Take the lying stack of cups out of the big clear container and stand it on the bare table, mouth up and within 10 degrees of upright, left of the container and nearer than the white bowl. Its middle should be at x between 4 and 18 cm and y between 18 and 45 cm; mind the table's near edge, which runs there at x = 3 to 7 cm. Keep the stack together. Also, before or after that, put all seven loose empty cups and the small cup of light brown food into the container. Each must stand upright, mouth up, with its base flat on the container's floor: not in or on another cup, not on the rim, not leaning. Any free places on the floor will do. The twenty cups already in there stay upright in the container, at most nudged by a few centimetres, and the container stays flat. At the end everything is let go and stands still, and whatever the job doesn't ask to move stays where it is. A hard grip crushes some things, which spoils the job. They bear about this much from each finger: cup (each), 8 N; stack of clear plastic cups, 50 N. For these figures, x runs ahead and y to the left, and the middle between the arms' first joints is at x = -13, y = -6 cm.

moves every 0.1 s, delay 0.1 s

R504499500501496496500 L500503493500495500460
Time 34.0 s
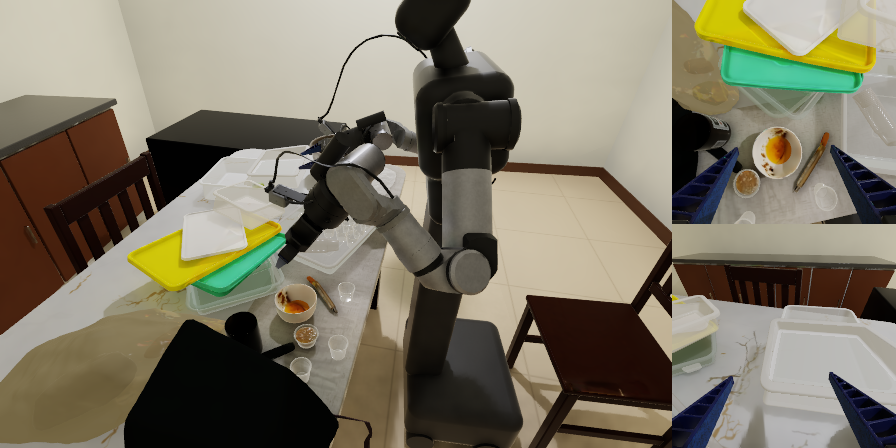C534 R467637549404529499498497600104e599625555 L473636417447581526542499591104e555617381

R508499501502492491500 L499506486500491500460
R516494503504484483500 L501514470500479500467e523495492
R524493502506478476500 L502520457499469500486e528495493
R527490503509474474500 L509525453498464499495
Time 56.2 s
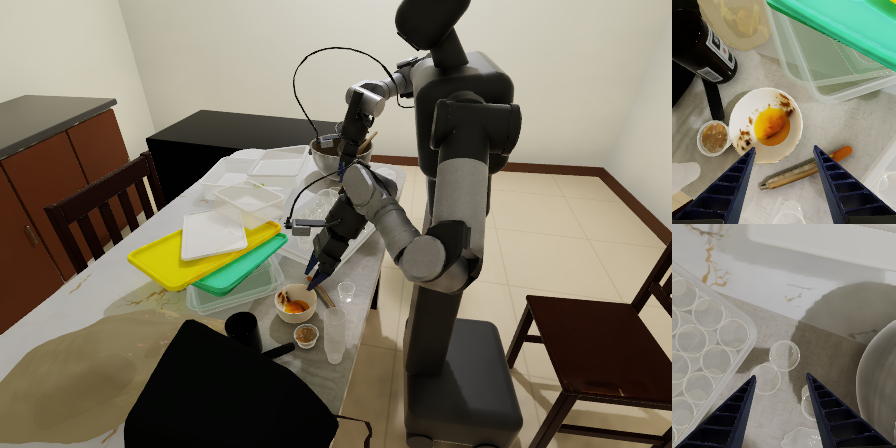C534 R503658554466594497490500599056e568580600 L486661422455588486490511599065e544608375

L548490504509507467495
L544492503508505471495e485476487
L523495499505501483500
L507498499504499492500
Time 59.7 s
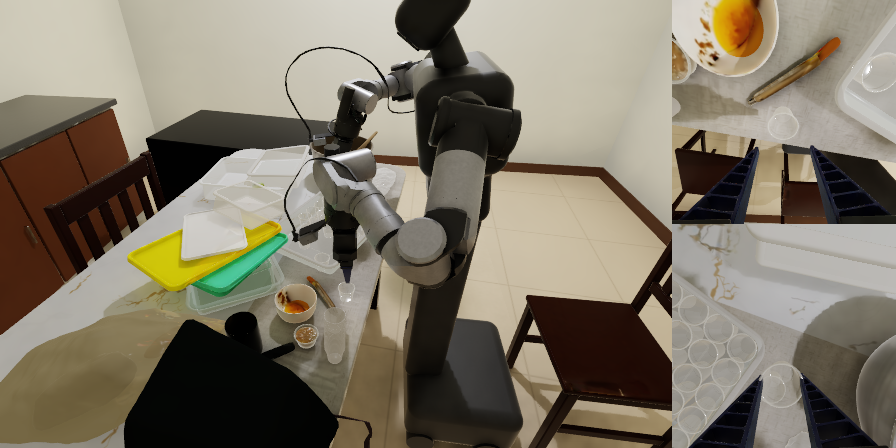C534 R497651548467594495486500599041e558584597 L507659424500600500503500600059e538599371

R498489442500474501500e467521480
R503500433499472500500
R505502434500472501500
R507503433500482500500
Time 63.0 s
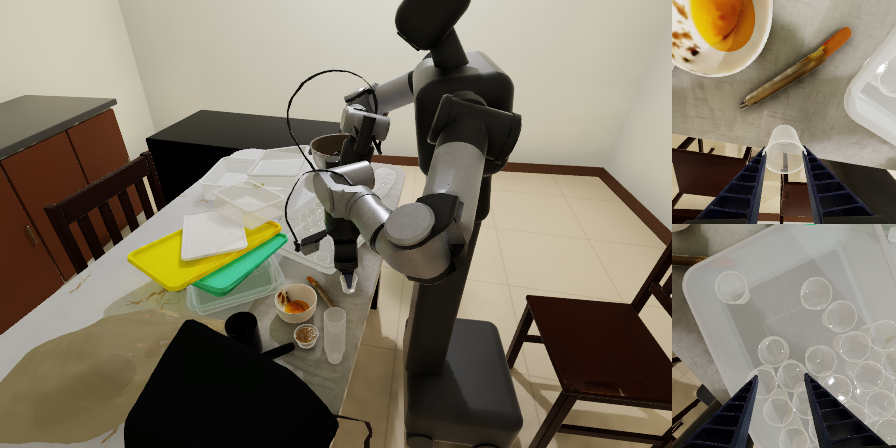C534 R504656489475595482441500581051e524593563 L508660426502600500503500600041e531591371

R506497564503500496505 L477464529500485502500e462489521
R506500566502501496500 L466479541501477501500e455495533
R506500566502501496500 L456491547500472501500
R506500566502501497500 L455501551500475500500
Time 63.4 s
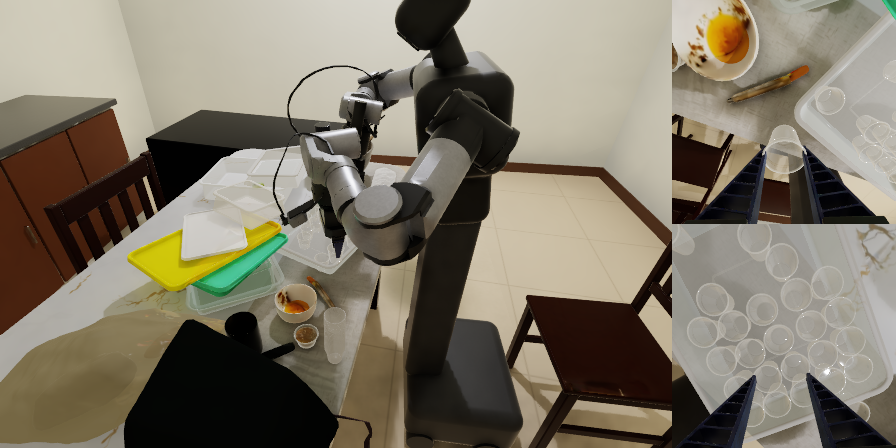C534 R506656513480597485441500581055e535586582 L498651439501600501476500597041e518589380

R506500566502501497500 L454505550499480500500
R506503562502501497500 L459511545499483500500e470494547
R505506559502501498500 L463515541499484500500e476489541
R504507542502501498500 L473513526499489500500
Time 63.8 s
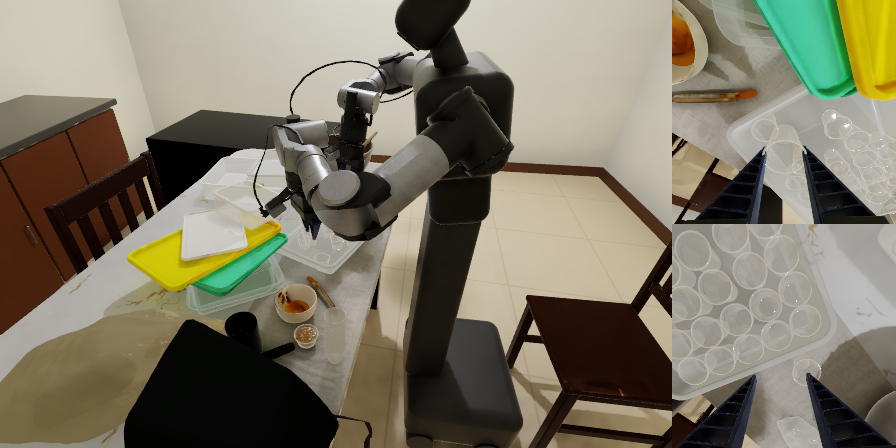C534 R509657539485598488441500581055e551574597 L481654460501600501449500586041e506592399

R502506527 L483510516499493501500
R500503511 L492505506499496501500
R500501505 L497501502e497492501
Le497492498
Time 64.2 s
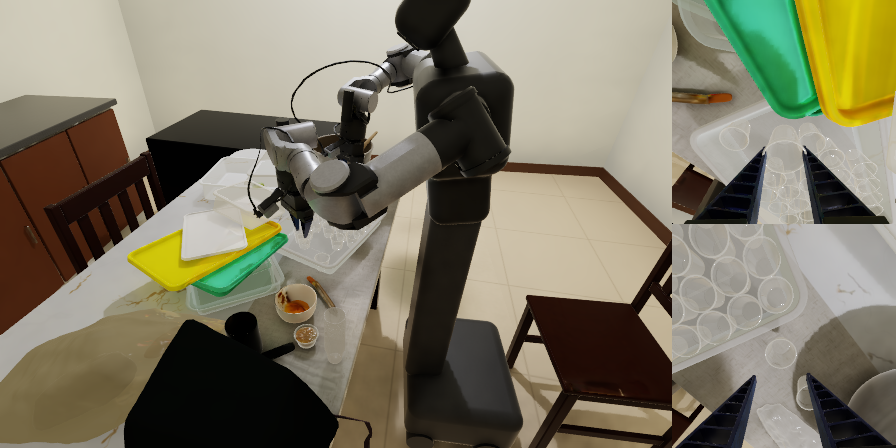C534 R510659549486598490442500581055e558570600 L475658466501600500442500581041e502591407

L498499499
hold
hold
R499507499500500500495 L499507499
R498515498500500500495 L500514499
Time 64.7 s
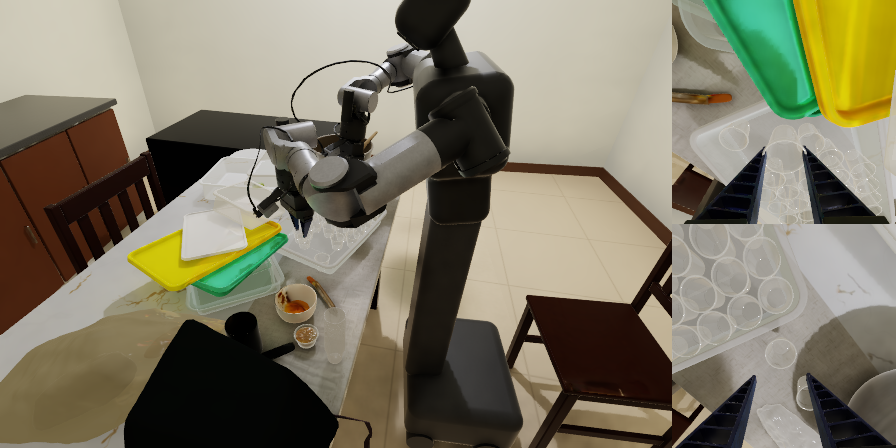C534 R509659549486598490442500581055e557570600 L475658466500600500442500581041e502590407

R498526496500500499495 L502526499
R497533496500500499495 L502533499e503507500
R499529496500500499495 L502530498e502505500
R500522497500500499495 L501521498
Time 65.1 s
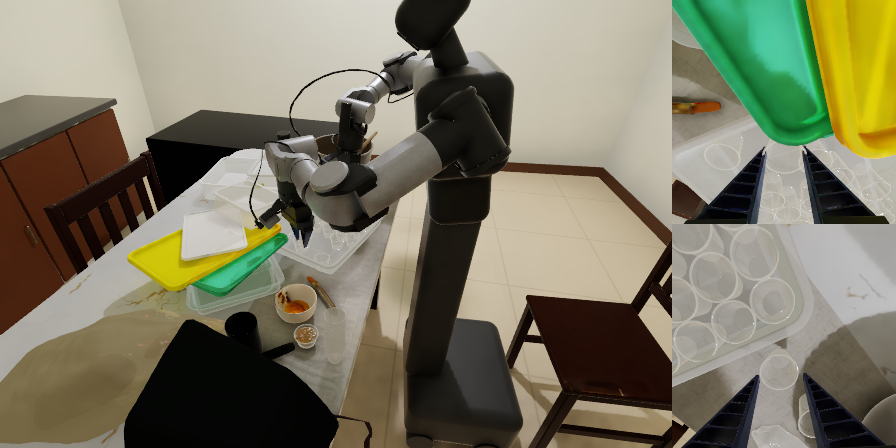C534 R507670548486598490442500581047e556577598 L475669465500600500442500581041e503593407

R500512498500500500495 L501512500
R501505499500500500495 L501508499
R501501499500500500495 L500503499500500500514
R501501499500500500495 L501501500500500499511
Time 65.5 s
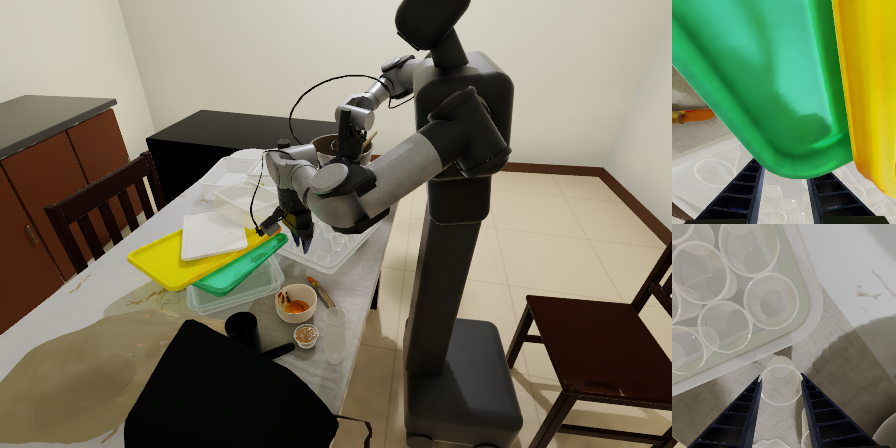C534 R507673547486598490442500581040e555579597 L475672465500600500441500581045e503594407

R502492499500500500495 L501491500500500499506
R503484499500500499495 L501481500
R501463499500500500495 L506466497
R501448497500500501508 L513456494501501501500
